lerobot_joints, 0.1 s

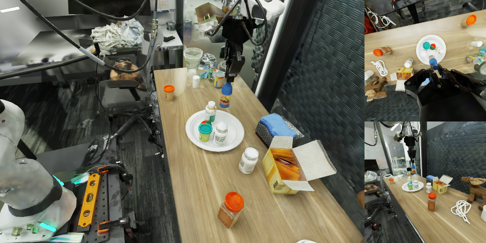R joints 0 8 8 -96 -1 105 24, 603 84 252, 1 0 -100, 26 97 1, 15. Camera 341 -361 549, 19 69 -69, 97 -26 0
{"j1.pos": 0.3, "j2.pos": 7.6, "j3.pos": 8.3, "j4.pos": -95.8, "j5.pos": -1.5, "j6.pos": 104.6, "j7.pos": 23.5, "grip.pos": 19}

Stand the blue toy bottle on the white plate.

{"j1.pos": 1.2, "j2.pos": 10.7, "j3.pos": 8.8, "j4.pos": -97.6, "j5.pos": -2.4, "j6.pos": 108.6, "j7.pos": 25.0, "grip.pos": 0}
